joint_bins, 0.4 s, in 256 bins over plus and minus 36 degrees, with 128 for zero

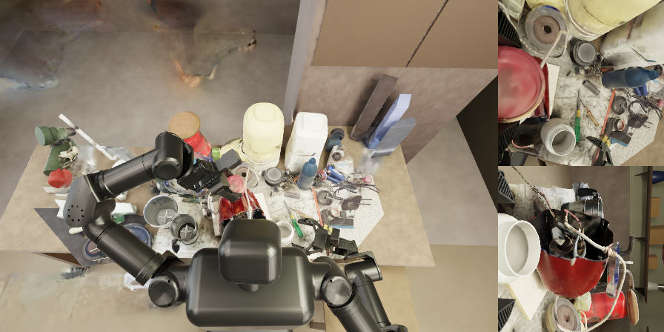R joints 53 -33 -22 -131 -28 -9 62, 222 -174 110, 34 92 -17, 94 -35 0, 94. L joints 56 129 97 -119 141 74 23, 330 48 328, 21 -48 -85, -92 -39 -1, 77. Camera -88 2 1229, 49 0 -87, -1 -100 0

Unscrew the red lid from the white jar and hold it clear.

137 127 113 116 118 135 129 255 128 128 128 128 128 128 128 161
